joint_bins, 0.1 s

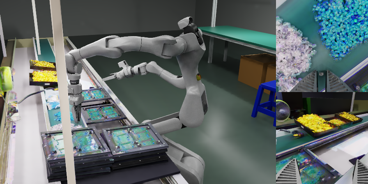R joints -78 0 1 -125 0 -46 -1, 512 -250 108, 94 -4 -33, -4 -100 2, 118. L joints -31 33 137 -46 -141 69 13, 415 355 18, -1 0 -100, 5 -100 0, 16. Base. Camera -531 1759 806, 34 -88 -34, -93 -36 0

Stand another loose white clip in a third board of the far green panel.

128 128 128 128 128 128 128 250 129 127 128 131 129 129 125 37 128 128 128
